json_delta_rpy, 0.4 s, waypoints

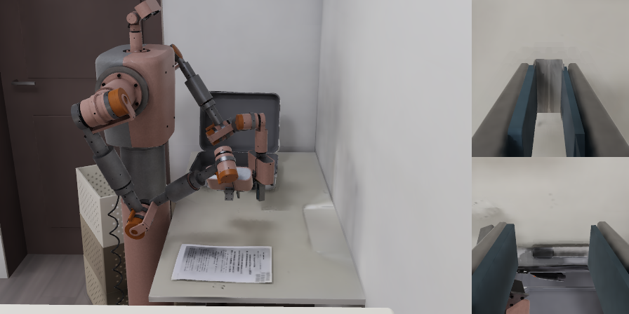R 334 -108 135, 2 67 -74, -100 3 0, 32. L 419 38 63, 0 1 -100, -50 87 0, 11. Camera 518 -1776 879, -10 93 -34, 99 10 0

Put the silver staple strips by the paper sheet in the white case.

{"right": {"position": {"x": 0.1, "y": 0.1, "z": 0.0}, "rotation": {"roll": 0.0, "pitch": -0.1, "yaw": 0.0}}, "left": {"position": {"x": 1.3, "y": -1.9, "z": 68.9}, "rotation": {"roll": -0.8, "pitch": -0.4, "yaw": 0.0}, "grip": 0.00}}
